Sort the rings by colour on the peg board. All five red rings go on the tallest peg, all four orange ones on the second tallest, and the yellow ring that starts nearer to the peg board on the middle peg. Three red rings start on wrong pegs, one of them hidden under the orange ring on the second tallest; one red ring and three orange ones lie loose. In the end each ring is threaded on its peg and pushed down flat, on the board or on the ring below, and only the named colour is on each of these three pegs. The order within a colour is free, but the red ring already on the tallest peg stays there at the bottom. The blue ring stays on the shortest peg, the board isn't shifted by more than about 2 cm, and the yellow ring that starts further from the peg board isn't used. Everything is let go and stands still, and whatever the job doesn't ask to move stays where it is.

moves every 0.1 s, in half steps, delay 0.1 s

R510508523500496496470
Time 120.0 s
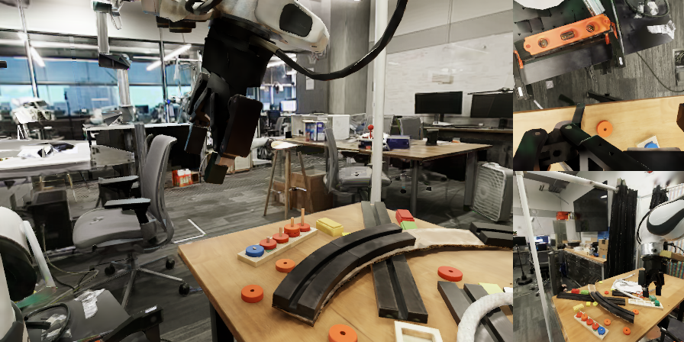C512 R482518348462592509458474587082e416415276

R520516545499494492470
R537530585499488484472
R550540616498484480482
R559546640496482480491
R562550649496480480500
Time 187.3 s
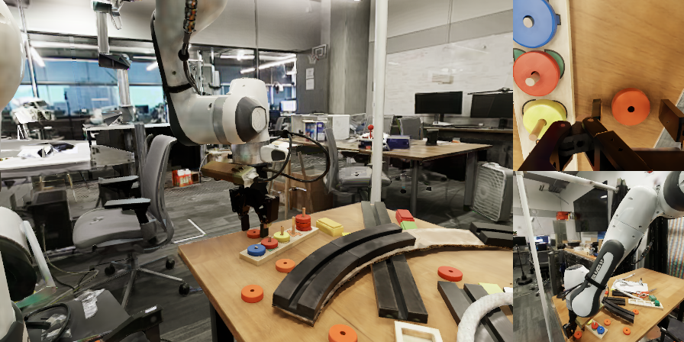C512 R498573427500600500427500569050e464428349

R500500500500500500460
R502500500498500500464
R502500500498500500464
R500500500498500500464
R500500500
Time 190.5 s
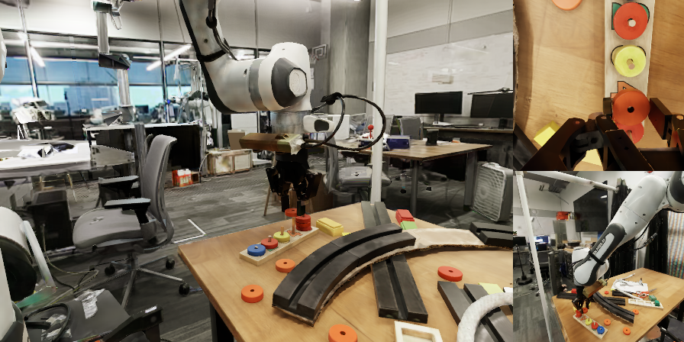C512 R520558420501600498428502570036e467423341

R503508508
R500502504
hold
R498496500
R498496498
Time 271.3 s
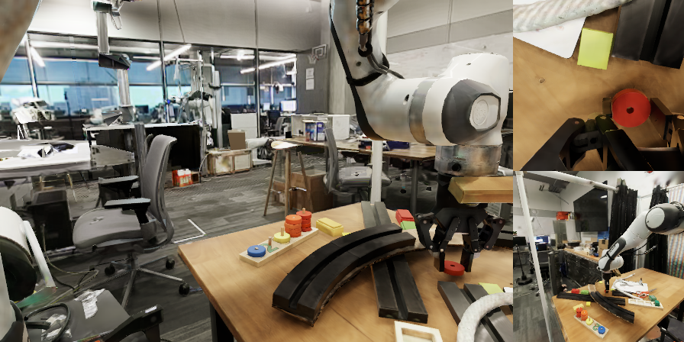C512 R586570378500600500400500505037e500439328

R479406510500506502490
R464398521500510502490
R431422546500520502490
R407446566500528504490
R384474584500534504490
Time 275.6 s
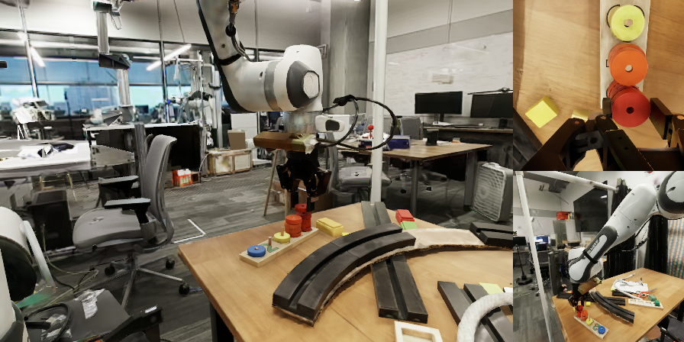C512 R526558427499600500427500568037e473427344

R502504504
R502504504
R502504504
R502504504
R502504504
R502504504
R502502502
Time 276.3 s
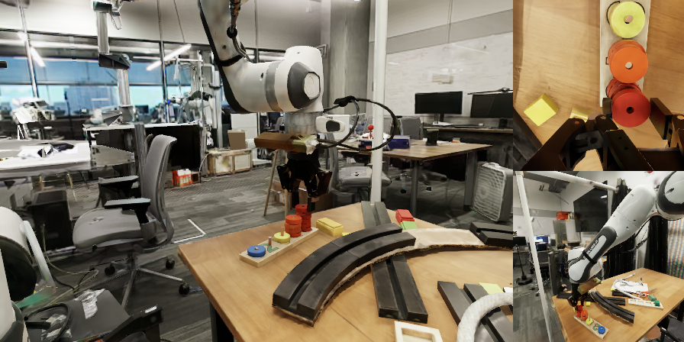C512 R527559428499600500427500568037e473428344

R500502500
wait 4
R500506498
R498512496
R498512496
R498510496
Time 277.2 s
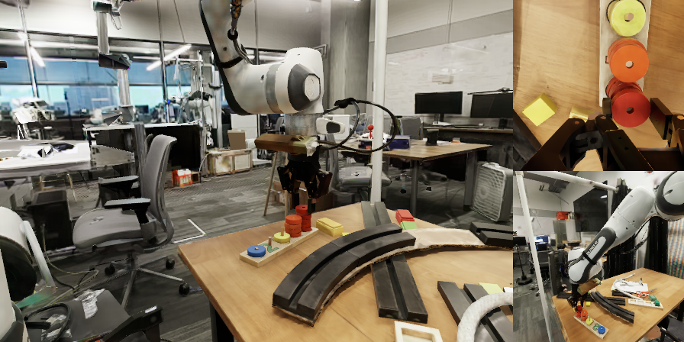C512 R527559428499600500427499568037e473428345

R498506496
R498502496
R495492492498500500524
R493482489496500502524
R493464489496500502524
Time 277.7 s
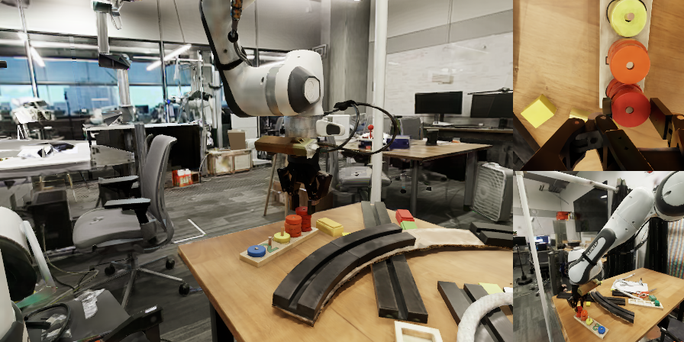C512 R527560428499600500427499568040e473429345

R493446489496500502517
R493428489496500502508
R493414491
R495406492498500502500
R493404493
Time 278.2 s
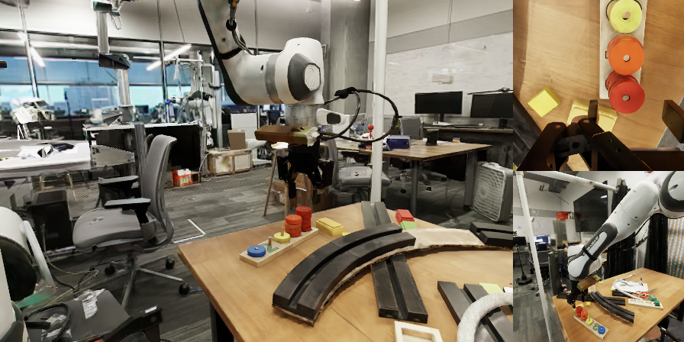C512 R527553429500600501427500568060e472426342

R493412493
R493420493
R491444491
R491464491
R491480489
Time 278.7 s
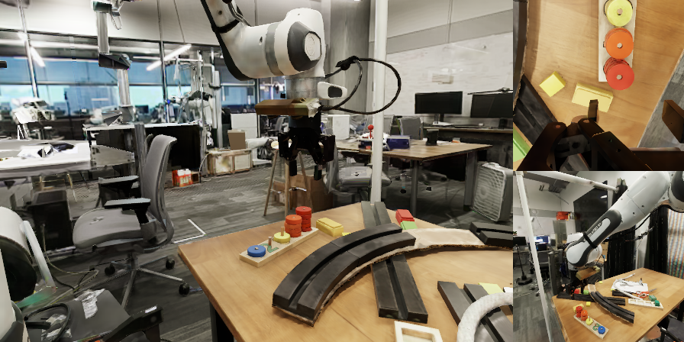C512 R528540429501600502427499568060e469422338

R491488489
R491488491
R491488491
R493488493
R496488496
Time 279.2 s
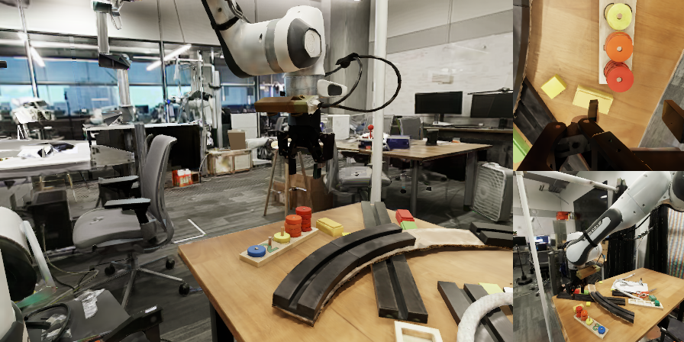C512 R527540428500600500427500568060e468422338

R496492498
R498496498
hold
hold
hold
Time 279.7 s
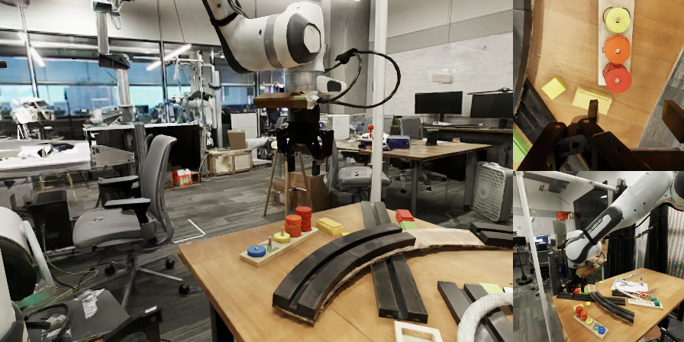C512 R527538428499600500427500568060e468421337

hold
hold
hold
hold
hold
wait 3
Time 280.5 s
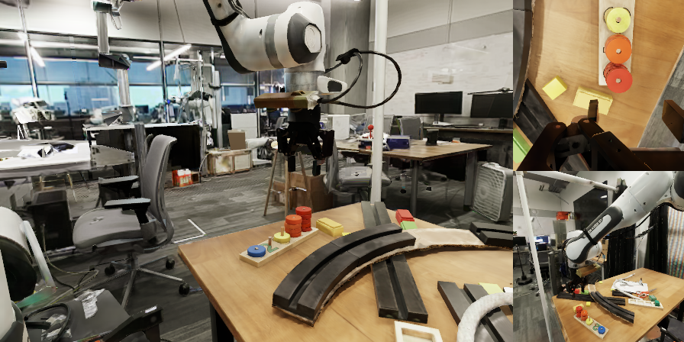C512 R527538428499600500427499568060e468421337

hold
hold
hold
hold
hold
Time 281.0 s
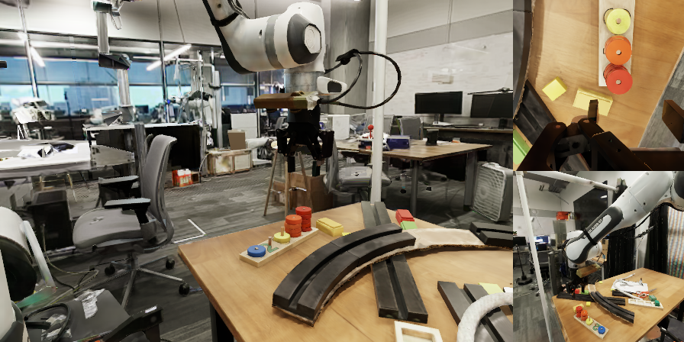C512 R527538428499600499427499568060e468421337

done
